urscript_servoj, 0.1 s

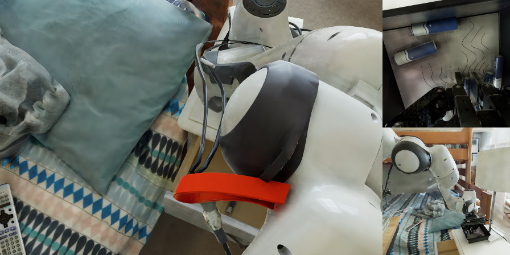R joints -15 64 23 -91 -44 154 -40, 669 97 176, 12 4 -99, -96 26 -10, 16. Camera 135 13 1123, 38 15 -91, 36 -93 0
servoj([-0.2648, 1.1252, 0.3944, -1.5851, -0.7755, 2.6877, -0.6957])
rq_move(208)

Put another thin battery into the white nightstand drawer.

servoj([-0.2663, 1.1239, 0.3950, -1.5872, -0.7751, 2.6875, -0.6916])
rq_move(212)
